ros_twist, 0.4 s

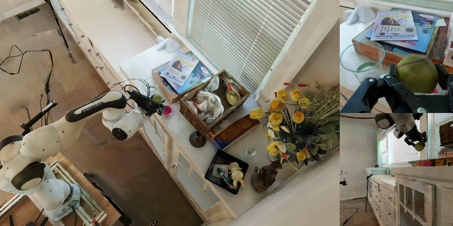R 681 -133 145, 87 17 -46, 19 -98 0, 62. Camera 239 -595 1245, 34 29 -89, 66 -75 0

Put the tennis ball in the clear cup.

twist: {linear: {x: 0.011, y: 0.028, z: 0.010}, angular: {x: 0.00, y: 0.01, z: 0.05}}
gripper: {position: 0.022}
